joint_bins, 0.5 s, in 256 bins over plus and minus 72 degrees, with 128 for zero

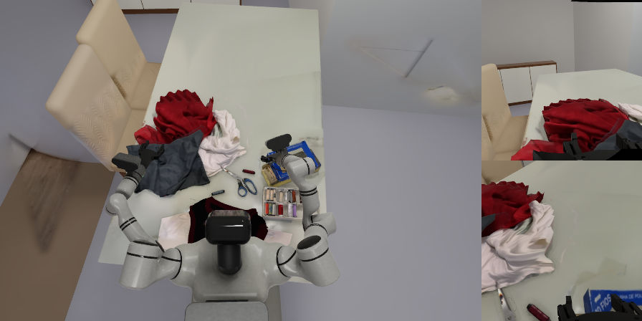R joints 36 113 -77 -99 -154 -90 177, 487 -171 121, 59 22 -78, 36 -93 0, 62. L joints -16 -122 41 88 119 62 -116, 519 332 168, 93 -24 -28, -26 -96 -4, 62. Camera -130 -32 1221, 47 -1 -88, -2 -100 0

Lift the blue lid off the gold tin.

130 124 122 131 132 131 133 255 128 128 128 128 128 128 128 255
